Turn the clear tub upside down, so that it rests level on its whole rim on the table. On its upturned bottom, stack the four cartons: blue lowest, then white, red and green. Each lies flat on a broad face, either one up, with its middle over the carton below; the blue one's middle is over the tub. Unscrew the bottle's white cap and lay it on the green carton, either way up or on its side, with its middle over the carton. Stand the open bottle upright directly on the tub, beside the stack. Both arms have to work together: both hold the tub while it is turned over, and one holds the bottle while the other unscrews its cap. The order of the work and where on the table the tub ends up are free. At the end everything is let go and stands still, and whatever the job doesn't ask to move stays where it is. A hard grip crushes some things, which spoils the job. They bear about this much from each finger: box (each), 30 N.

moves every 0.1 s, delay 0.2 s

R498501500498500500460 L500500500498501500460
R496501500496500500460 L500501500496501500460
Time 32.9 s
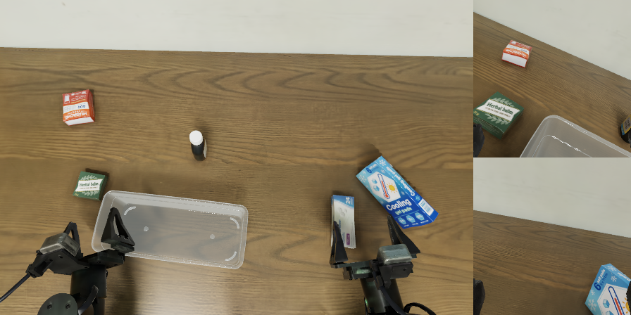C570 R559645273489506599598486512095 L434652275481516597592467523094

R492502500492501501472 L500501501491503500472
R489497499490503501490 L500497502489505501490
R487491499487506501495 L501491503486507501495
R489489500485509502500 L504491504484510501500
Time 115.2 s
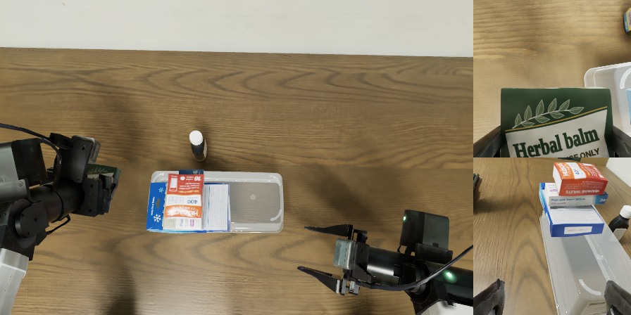C570 R531645259408531525520483596066 L437648290509587549599498484057

L536456498501490502500
L537462498501489501500
L538470499500488501500
L538489501499488502500
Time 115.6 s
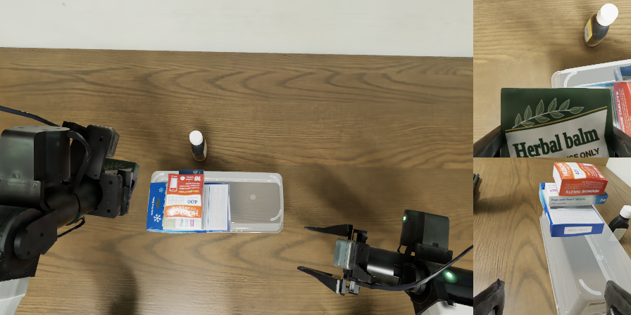C570 R531645259408531525520483596066 L453629287509586550599498485057

L537502502499488502500
L524508503498488503500
L521516503499489503500
L521522504500490503500
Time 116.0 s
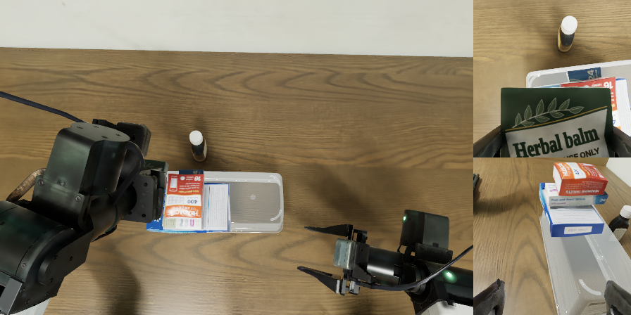C570 R531645259408531525520483596066 L467622284509586550599497487057

L519525503500492503500
L513533502497492504500
L509533503498493505500
L508532503498494505500
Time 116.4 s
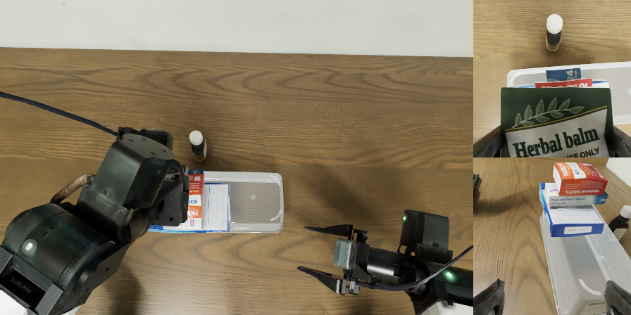C570 R531645259408531525520483596066 L476625283507586551600496493057

L506530502498495505500
L503524502498495505500
L501523502498496505500
L501522503499496505500
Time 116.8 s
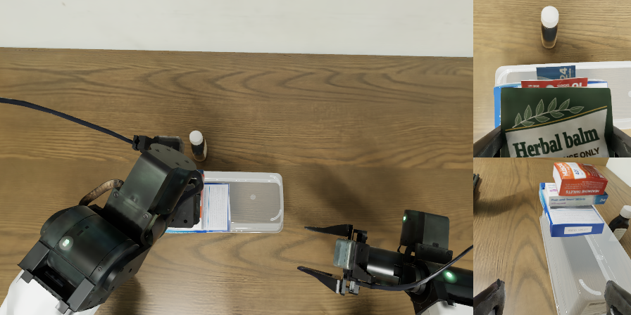C570 R531645259408531525520483596066 L479630283506586551600496495057

L500524503498497505500
L500523502498497505500
L500521502499497505500
L500521502499498505500
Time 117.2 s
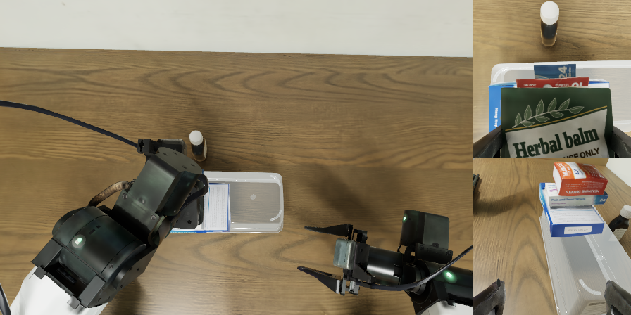C570 R531645259408531525520483596066 L479633283506586551600495497057

L500520501499498505500
L499518501499498505500
L499515501499498505500
L499513501499498505500
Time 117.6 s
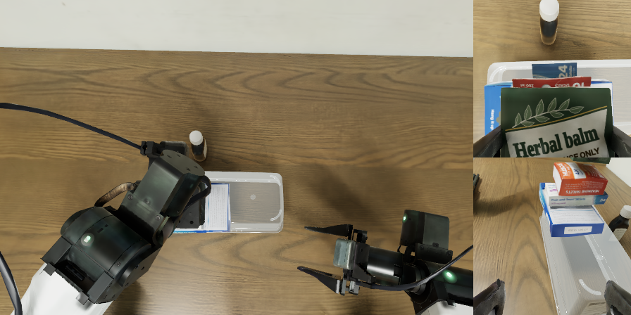C570 R531645259408531525520483596066 L480636283505586550600496497057

L498513501499498505500
L499512502499498505500
L499512501499498505500
L499511502499498504500
L498509501499498503500
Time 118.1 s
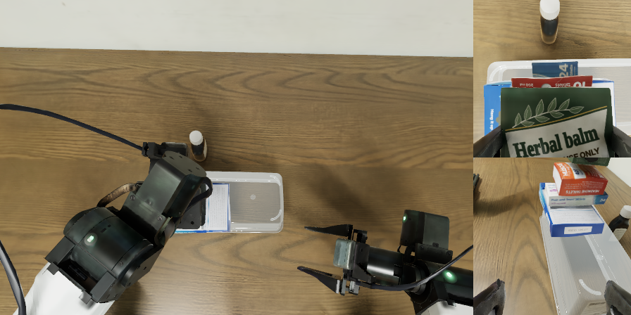C570 R531645259408531525520483596066 L480637283504586550600497497057

L499504501
hold
hold
hold
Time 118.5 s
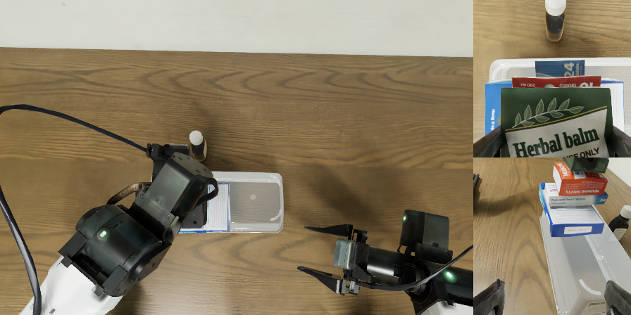C570 R531645259408531525520483596066 L479640284501587550600500499057

hold
L500500500500500500536
L500499500500500500536
L500499500500500500519
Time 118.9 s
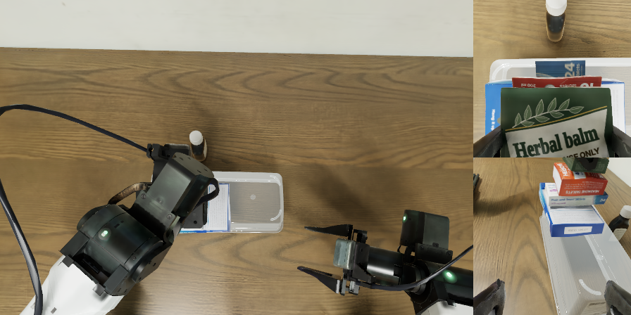C570 R531645259408531525520483596066 L479640284500587550600500499065

hold
L501495498
L500491495
L500481491
L501470489
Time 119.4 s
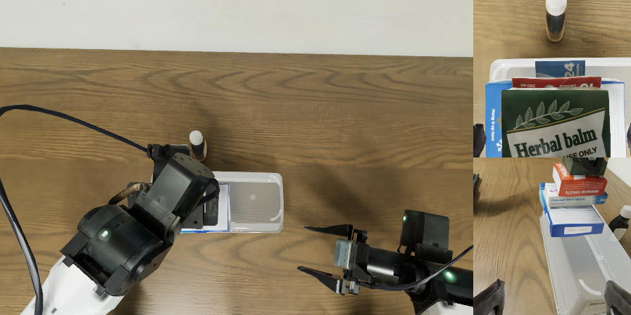C570 R531645259408531525520483596066 L479640283500587549600501499092

L504460496502502498495
L506458503500503498495
L509466520498506500491
L511480532494509501491
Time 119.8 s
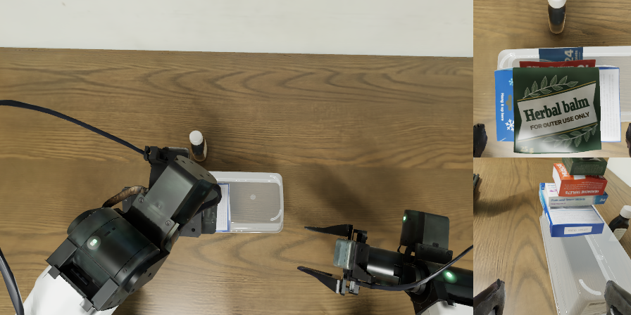C570 R531645259408531525520483596066 L479632280499588547600502498089

L508497538491511502491
L505506540491512501491
L505509538492513500491
L503513535493513499491
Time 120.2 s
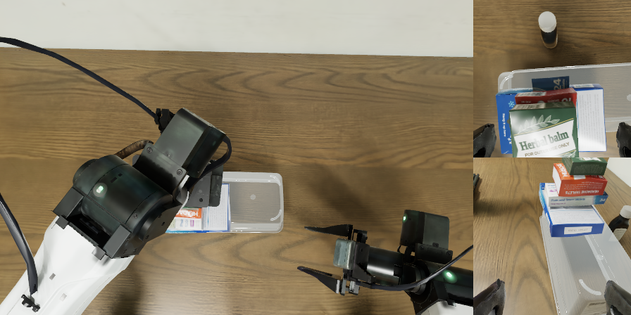C570 R531645259408531525520483596066 L483627290499591542600505493076

L501517533493513499491
L499520533494512498492
L501512523496510498500
L500514522497509497500
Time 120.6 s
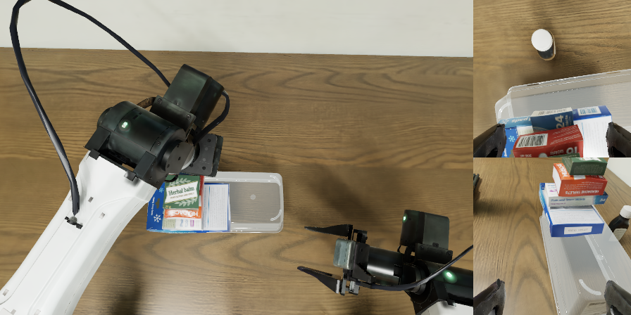C570 R531645259408531525520483596066 L483634302500594534598506483063

L499515525498509496500
L496519528498508496500
L496517521497507497500
L498513517498507497500
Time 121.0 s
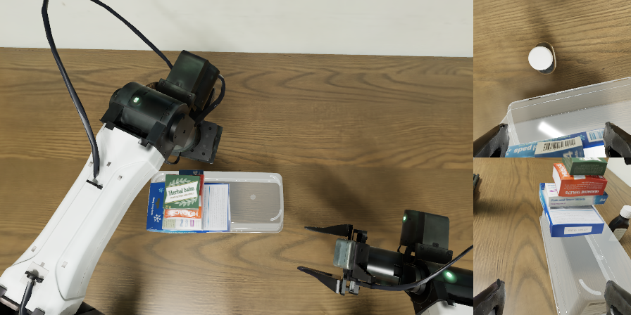C570 R531645259408531525520483596066 L483641309502595530597505477060

L499508517500506496500
L498507517500505496500
L497508514499505496500
L498506513499504496500
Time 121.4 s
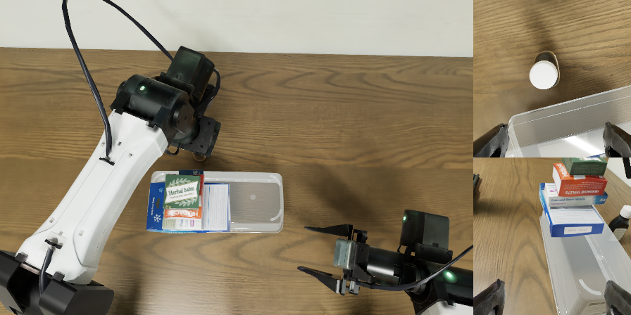C570 R531645259408531525520483596066 L482647313503596527596505472060

L498503511500504496500
L499501510501503497500
L498501510501503497500
L498503510500503497500
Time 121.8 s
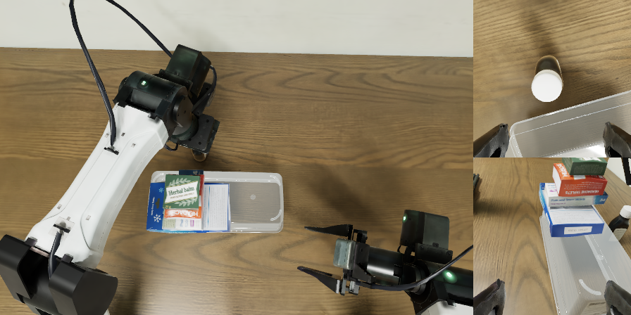C570 R531645259408531525520483596066 L481651316505597525595503470060

L497505511500503497500
L498502509500502497500
L498498507501502497500
L499496506501501496500
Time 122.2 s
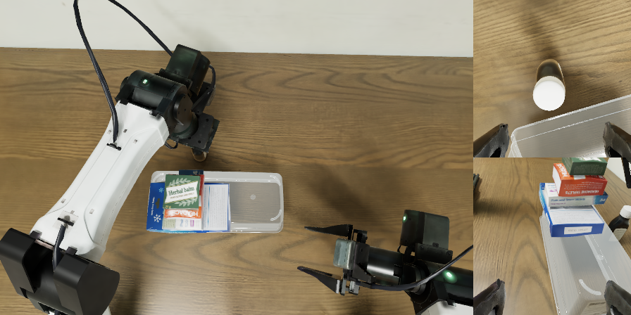C570 R531645259408531525520483596066 L481653318505597524595503468060

L499495506501501496500
L499496506501501497500
L499496506501501497500
L499497504
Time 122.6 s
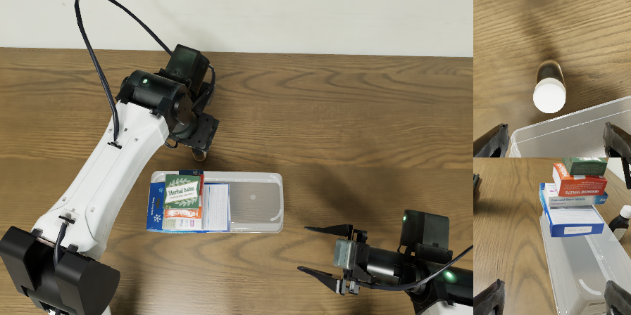C570 R531645259408531525520483596066 L481653318505597524595503468060

L500499503
hold
hold
hold
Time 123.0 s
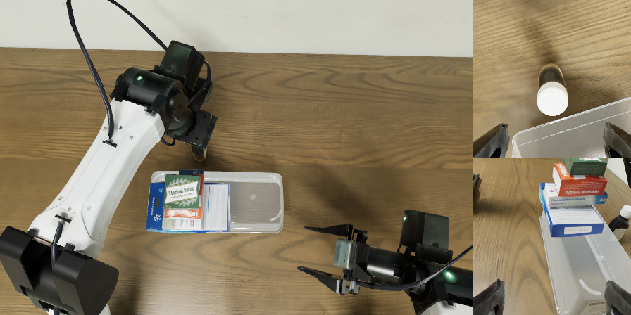C570 R531645259408531525520483596066 L480652319508597525595501467060

hold
hold
L499503501
L499507502
L498516502
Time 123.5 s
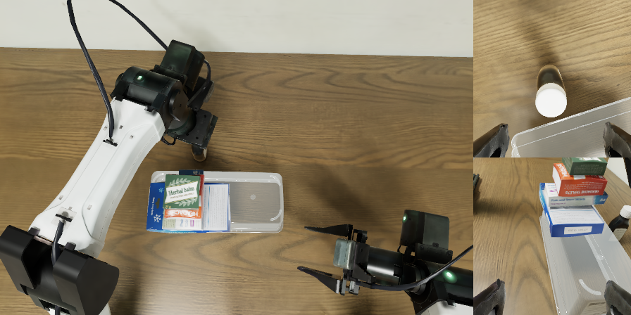C570 R531645259408531525520483596066 L481652320508597525594500467060

L497525500
L496533496496500501500
L496535494495500502500
L497531493495500501500
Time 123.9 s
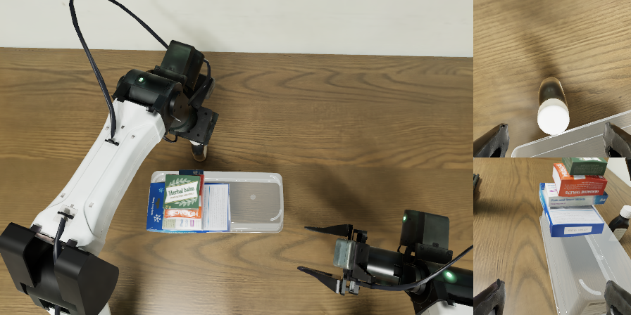C570 R531645259408531525520483596066 L481654323510595529594500467060

L497528492496500501500
L497523491496500501500
L497519490496499502500
L498513492496499501494
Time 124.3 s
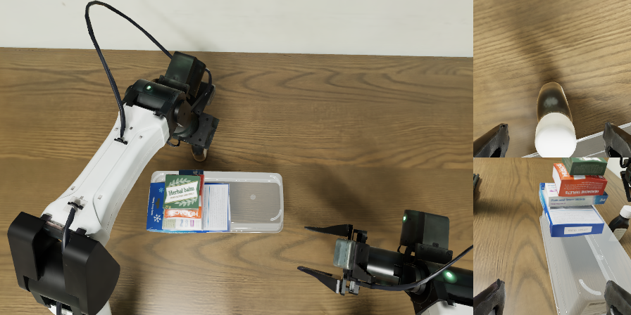C570 R531645259408531525520483596066 L481662323510596528594500467060

L498511492497500501494
L498510492497500501488
L498510492496500501488
L498509492496499501488
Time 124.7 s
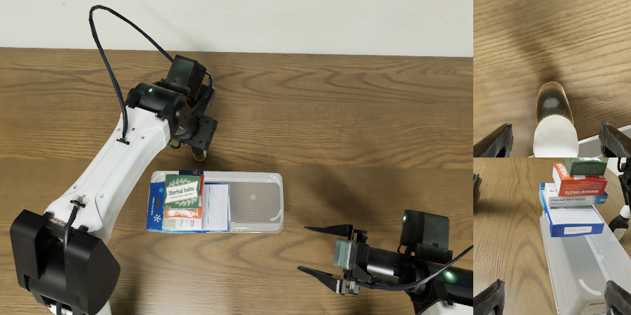C570 R531645259408531525520483596066 L481664323509596528594500467052

L498508492497499501488
L498508492497500501488
L498505494498500501488
L499500498499500501488
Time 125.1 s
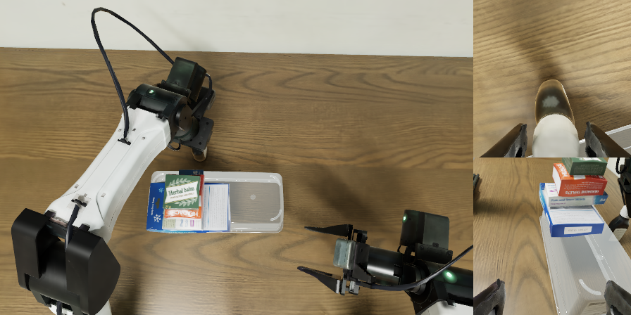C570 R531645259408531525520483596066 L481665323509596526594500467036

L500500498500499500488
L500500499500500500494
L500500498500500501494
L499494498500500501494
